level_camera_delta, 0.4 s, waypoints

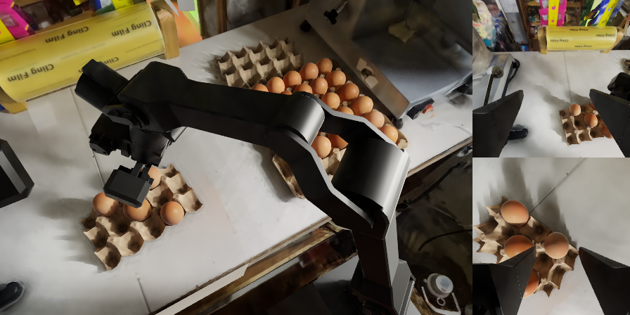R -166 515 267, -30 95 9, 30 1 96, 57. L -321 321 148, -33 65 69, 90 -1 44, 86. Camera 611, 1 87 49, 100 -1 0

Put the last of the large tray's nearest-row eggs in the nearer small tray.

R620491600500546499500 L500500500
